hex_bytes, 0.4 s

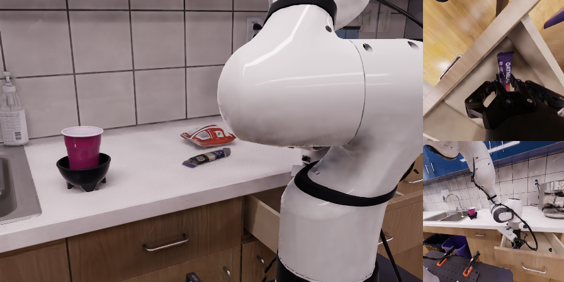R 253 491 890, 0 100 -3, -97 0 24, 33. Camera 568, 0 29 96, 100 0 0

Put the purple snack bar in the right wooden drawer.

8008028D7800800800FF3
